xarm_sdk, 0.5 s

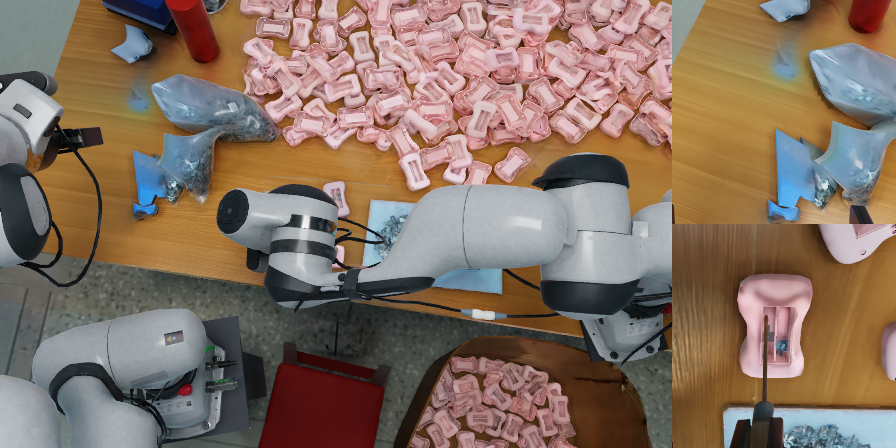R 164 130 103, -2 -40 -92, 98 -18 6, 13. L 345 531 388, 48 1 -88, 0 -100 -2, 90. Camera -94 159 1179, 28 -5 -96, -16 -99 0
right.set_servo_cartesian([163.9, 129.8, 102.7, 176.1, 23.4, 78.0])
right.set_gripper_position(126)
left.set_servo_cartesian([344.7, 531.1, 388.3, -179.0, -28.5, -0.6])
left.set_gripper_position(850)

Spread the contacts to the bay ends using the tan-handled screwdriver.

right.set_servo_cartesian([164.2, 132.8, 100.7, 175.7, 23.0, 78.1])
right.set_gripper_position(0)
